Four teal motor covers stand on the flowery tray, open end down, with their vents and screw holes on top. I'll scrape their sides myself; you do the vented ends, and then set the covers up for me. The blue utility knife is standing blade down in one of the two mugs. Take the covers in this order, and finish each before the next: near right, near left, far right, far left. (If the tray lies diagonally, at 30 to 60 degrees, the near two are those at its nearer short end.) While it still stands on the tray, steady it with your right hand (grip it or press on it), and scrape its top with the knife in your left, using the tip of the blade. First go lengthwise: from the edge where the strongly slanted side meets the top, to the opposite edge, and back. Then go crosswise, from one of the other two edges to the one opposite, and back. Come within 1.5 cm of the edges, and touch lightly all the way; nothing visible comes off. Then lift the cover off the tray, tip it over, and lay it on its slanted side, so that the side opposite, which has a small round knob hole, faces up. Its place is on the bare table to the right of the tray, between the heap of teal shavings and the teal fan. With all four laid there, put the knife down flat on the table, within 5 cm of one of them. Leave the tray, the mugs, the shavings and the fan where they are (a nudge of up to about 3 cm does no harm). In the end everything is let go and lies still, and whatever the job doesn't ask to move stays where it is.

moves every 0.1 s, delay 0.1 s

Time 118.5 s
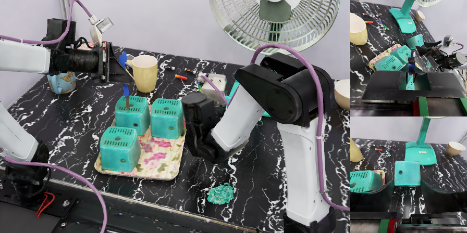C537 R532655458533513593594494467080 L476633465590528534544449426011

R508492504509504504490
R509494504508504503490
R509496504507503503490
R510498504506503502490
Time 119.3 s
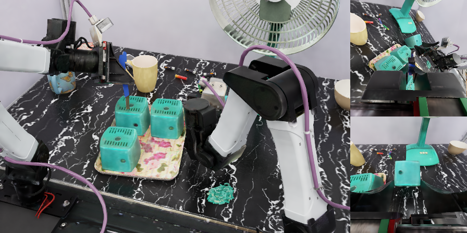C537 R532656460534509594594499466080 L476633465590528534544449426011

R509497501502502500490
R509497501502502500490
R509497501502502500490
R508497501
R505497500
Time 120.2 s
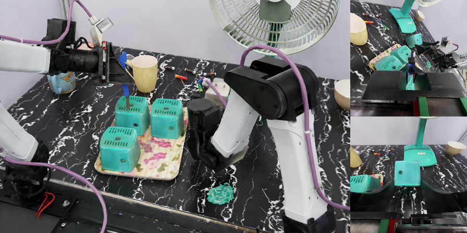C537 R534656460536508593593498464080 L476633465590528534544449426011

R499497501
R499498501
R499498501
R499498501
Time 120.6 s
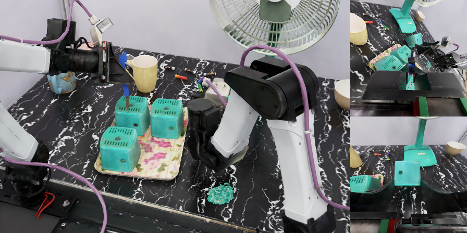C537 R534656460536507593593499464080 L476633465590528534544449426011

hold
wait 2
R504510497496501497514
R508520493492502494507
R508520494492502494507
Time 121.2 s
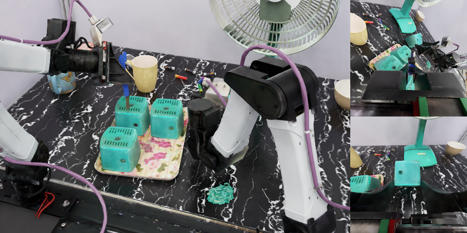C537 R534656460536507593593499464085 L476633465590528534544449426011

R508519494492502494500
R507515494493502495500
R507512495494502496500
R505507496497501497500
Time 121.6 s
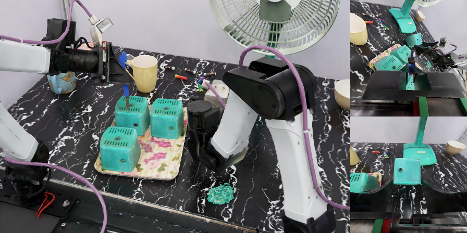C537 R535658460536509593593495464086 L476633465590528534544449426011

R503503498499501499500
R500491496501501501500
R497480495502500502500
R494463490503500503500
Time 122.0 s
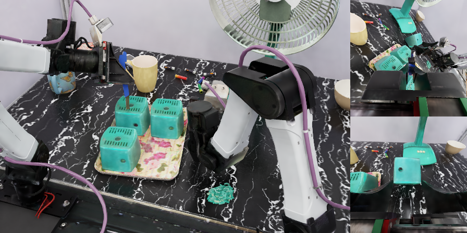C537 R535659460536510593593495464086 L476633465590528534544449426011

R491448486505500504500
R493457488504500503500
R494477490
R498498494497501498500
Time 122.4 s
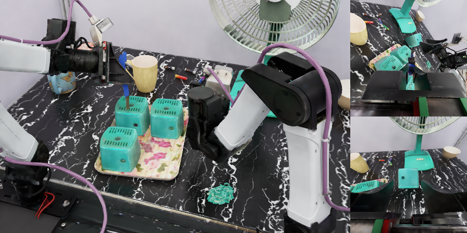C537 R533644458536505593593502464086 L476633465590528534544449426011

R499505495496501497500
R498503496497500498500
R497500497
R497498499
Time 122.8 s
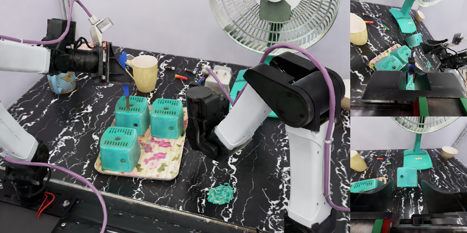C537 R534646457537508593593498463086 L476633465590528534544449426011

R498496500
R499495500
R499495501
R499495501
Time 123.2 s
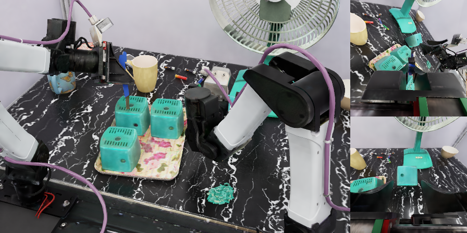C537 R533647456537508593593497463086 L476633465590528534544449426011

R499495501
R499496501
R499497501
R499498501
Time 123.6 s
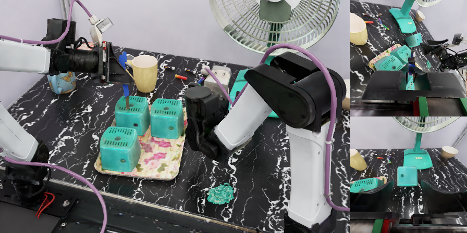C537 R533646456537508593593498463086 L476633465590528534544449426011

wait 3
R485500498500498502500
R470501495498496503500
R468501495498496503500
R466505492496495502500
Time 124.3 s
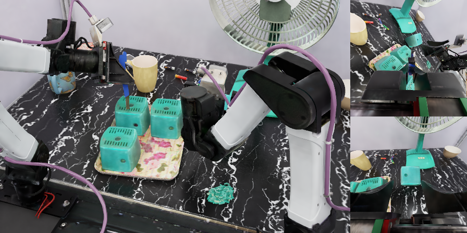C537 R524644455531508595595503468086 L476633465590528534544449426011

R468509489494496500500
R465512487493495500500
R460511484493494500500
R461512482492495499500
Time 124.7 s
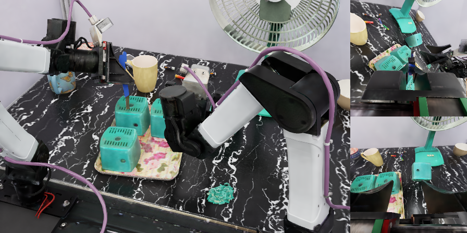C537 R511643451524511596597506475086 L476633465590528534544449426011

R463514480492495498500
R476515486493497496500
R478517485493498495500
R477519484492498494500
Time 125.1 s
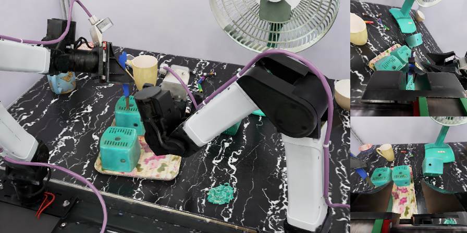C537 R501642447518514597598508481086 L476633465590528534544449426011

R469517480492496494500
R476517483493497494500
R478518483494497493500
R479520483494498493500
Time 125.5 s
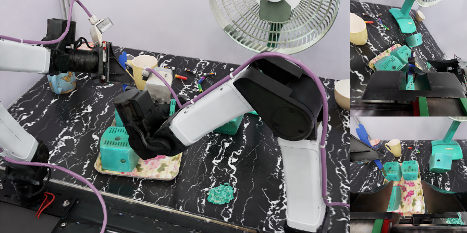C537 R490642441511518598599508487086 L476633465590528534544449426011

R471518481494497493500
R477516483494498493500
R478516483495498492500
R480517483495499491500
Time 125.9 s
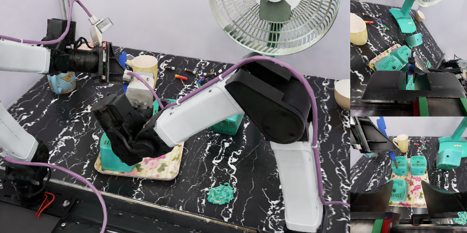C537 R480641436506521598599509492086 L476633465590528534544449426011

R476518482495499491500
R480518484496498491500
R486519487496499491500
R493521491497500491500
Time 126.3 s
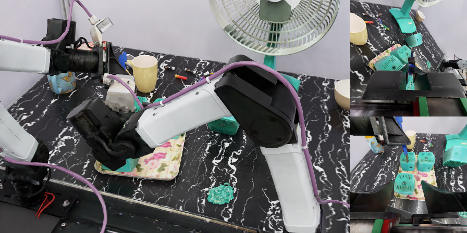C537 R470642430501523597600507497086 L476633465590528534544449426011

R492520493498501492500
R492519492498501492500
R495518493498501492500
R499516496499501492500
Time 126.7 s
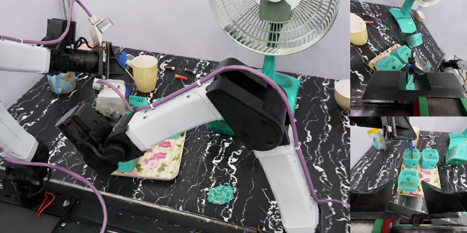C537 R466643428500525597600506498086 L476633465590528534544449426011

R502518499499502492500
R504521501499502492500
R503523502499502492500
R503524502499501493500
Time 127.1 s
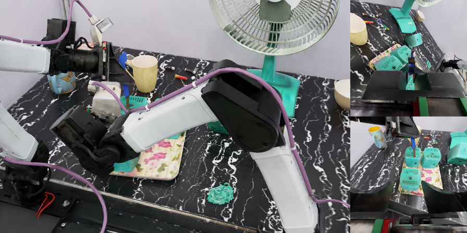C537 R465645428500525597600505499086 L476633465590528534544449426011

R503521502500501493500
R503517502500501494500
R504515502500501495500
R505515501500501494500
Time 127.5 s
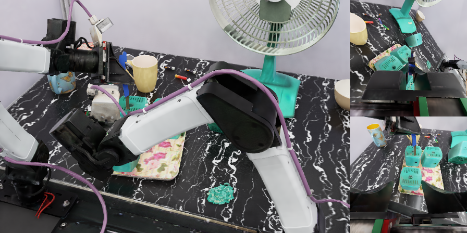C537 R464646428500525597600505499086 L476633465590528534544449426011

R505515501500501494500
R506516501500501493500
R506515501499502493500
R506512501499501495500
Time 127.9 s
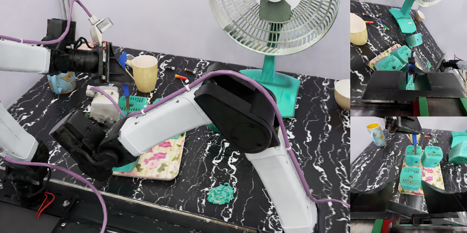C537 R464649428501525597600502499086 L476633465590528534544449426011

R505506500500501497500
R504501500
R504500500
R503500500
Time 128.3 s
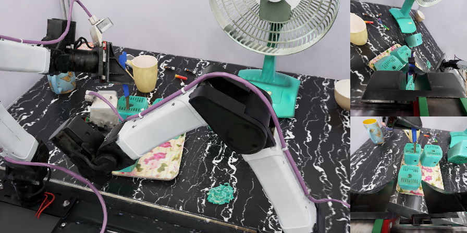C537 R465650428502525597600500498086 L476633465590528534544449426011

R502500500
hold
hold
R500498501
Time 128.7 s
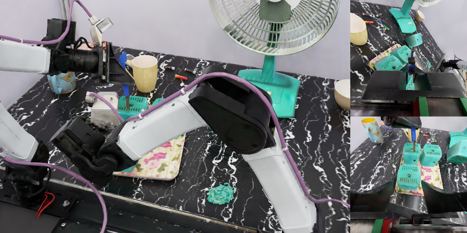C537 R465651428502525597600499498086 L476633465590528534544449426011

R500497501
R500497501
R499497500
R499497500
R499497500
R499498500
R499498500
R499498500
R499498500
R499498500
R499502502500504502500 L492497490503502497490
R498506504500508503500 L484494479506504494490
R509516502499510500500 L479493469508505492490
R518526500499510496500 L482491465510508492490
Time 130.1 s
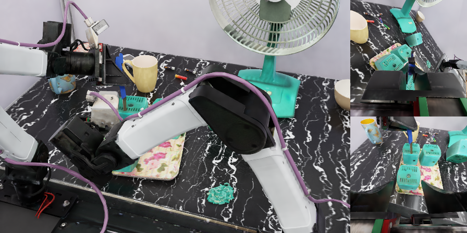C537 R464649428505525597600503494086 L471633462590525536543448426011

R529537496497509491500 L489491468511509492490
R526534496497507491500 L494495476508509494490
R513528499498507493500 L496502481506508496490
R503522503499507496500 L498503485505507497490
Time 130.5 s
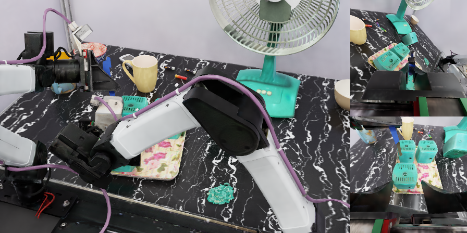C537 R469654427511526596599502488086 L468631455593516533537452420011

R495520505500506496500 L498505487505506497490
R493515506501506498500 L499505488505505497490
R495509505501505499500 L499503490505504498490
R496506505501505499500 L499502492504503498490
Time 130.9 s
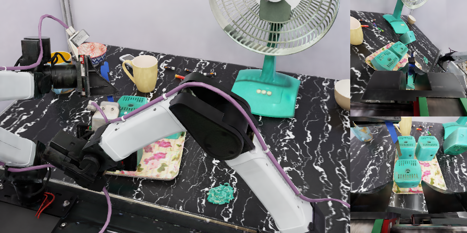C537 R466658429516527595599501483086 L467633453594513530533454417011

R499507503501503498500 L500502495503503498490
R502508502501503497500 L500506497503503499490
R504509501501502496500 L501509499501503499490
R504509501501502496500 L500509499
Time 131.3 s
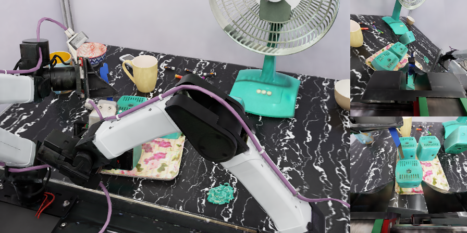C537 R465657429517526595598503482086 L467633453595511530531456416011

R503509502500502496500 L500507498
R502509502500501497500 L500503497
R502508501500501497500 L500502497
R502504501 L500503496
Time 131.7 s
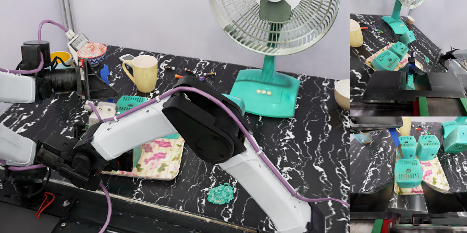C537 R465659429518526595598501481086 L467634453595511529531457415011

R502501501 L500503496
L500503496
L500502498
hold
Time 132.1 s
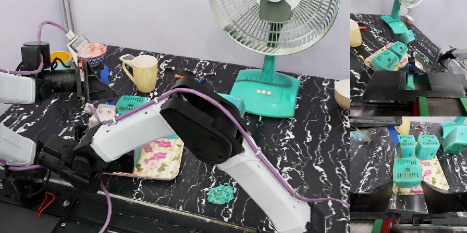C537 R466660429519526595598499481086 L467635452595511528530456415011

hold
hold
hold
hold
R499499500500500500460
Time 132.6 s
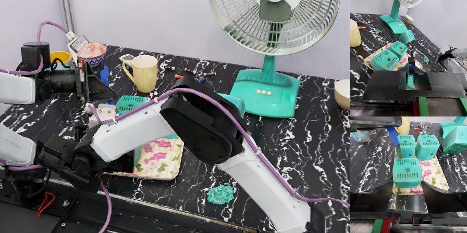C537 R466660429519526595598499481082 L467635452595511528530456415011

R499499500500500500460
R499499500500500500460
R499500500500500501460
R500501500500500500460
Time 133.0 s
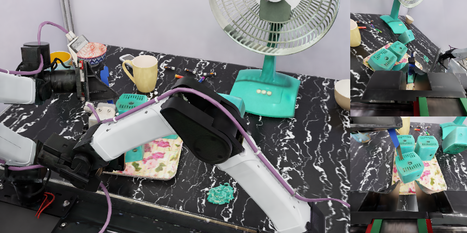C537 R466659429519525595598499480034 L467635452595511528530456415011

R500502500500500500467
R500500500500500500485
hold
hold
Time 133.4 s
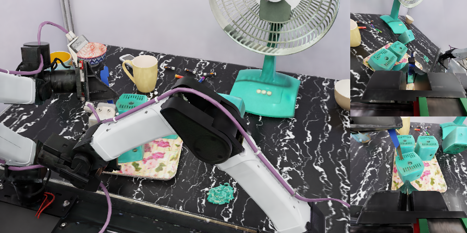C537 R466659429519525595598499480000 L467635452595511528530456415011

hold
R499492501497497502540
R499484502495494504540
R500477503492489506540
R501469503490484507540
R499463504491479508540
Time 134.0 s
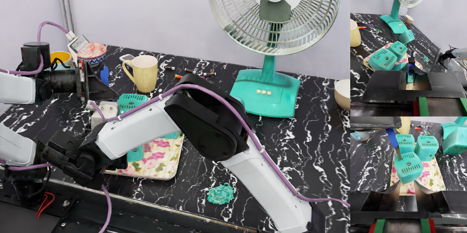C537 R469656431514531594599498486065 L467635452595511528530456415011

R496464504492476507533
R497473503494473504510
R497480503496471501505
R497486503499471500500
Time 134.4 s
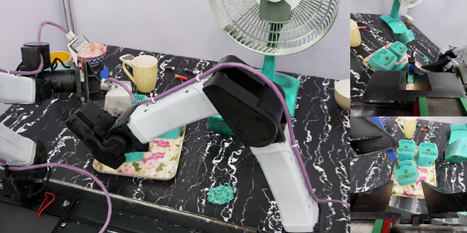C537 R473650433499536593600499501086 L467635452595511528530456415011

R494487503501473501500
R489486502502477503500
R486488501503482504500
R485490500503486505500
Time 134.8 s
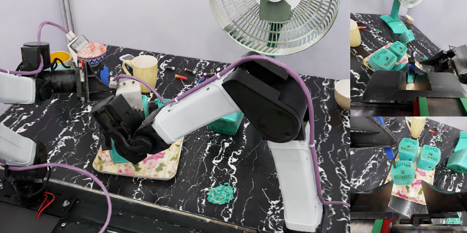C537 R475651435486538591598495517086 L467635452595511528530456415011

R487492500502489505500
R489495501502491505500
R491495500501492505500
R492496498501493505500
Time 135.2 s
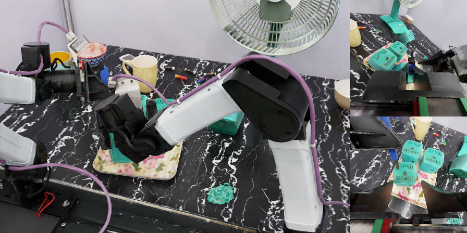C537 R473650436482536591598496521086 L467635452595511528530456415011

R492497497500493504500
R492496496500494504500
R492496496500494504500
R493496496500494504500
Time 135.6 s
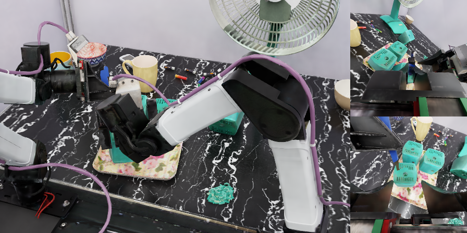C537 R473651436480536591597497522086 L467635452595511528530456415011

R494496497500495503500
R495495498501496503500
R496492499501498503500
R498492500
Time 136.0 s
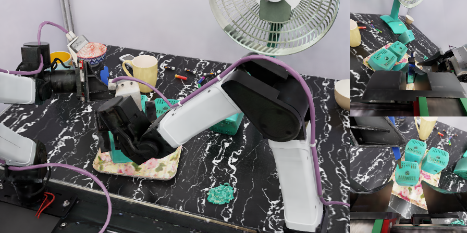C537 R472651435476536590596499527086 L467635452595511528530456415011

R500493500
R501497500
R501500500
R501502500
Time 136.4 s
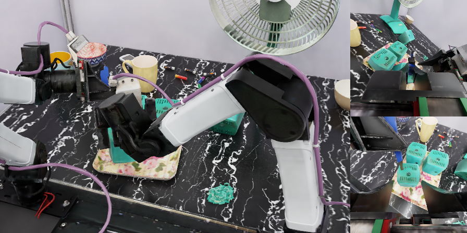C537 R471649435474535590596500527086 L467635452595511528530456415011

R501502500
R501502500
R501502500
R501502500
R501502500
R501502500
R501502500
R501502500
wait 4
R502506503500504500500 L503497504500503500490
R503510507501507500500 L507493509500506500490
R502517509501509500500 L508493513501507500490
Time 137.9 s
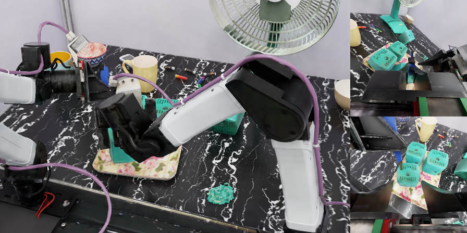C537 R472650435476535591597500525086 L467635453595512527530455416011

R500521509500509500500 L509489513503508499490
R497517509501508501500 L508490509504508499490
R495508508501506502500 L508487503507508498490
R495504507502505502500 L508487503507508498490
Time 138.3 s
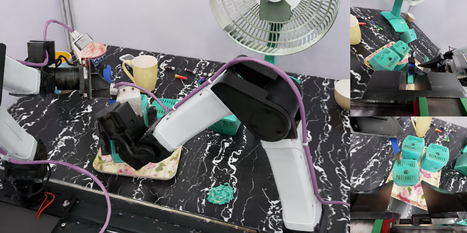C537 R473656437483536592598498519086 L468637458596513525528451417011

R495505507501504502500 L507490502507507498490
R495507506501503501500 L506491502506507499490
R494509506 L505491503506506499490
R494509506501503500500 L505491503506506499490
